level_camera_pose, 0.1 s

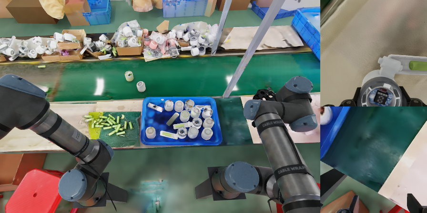R 493 802 380, 0 100 0, 84 0 55, 71. L -809 904 465, 1 100 0, 69 -1 -72, 57. Camera 975, -2 86 51, 100 2 0
R623701345500600500584500555071 L298726366501600500569499428057

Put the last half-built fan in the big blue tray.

R623701345500600500584500554071 L297722366500600500569500428039
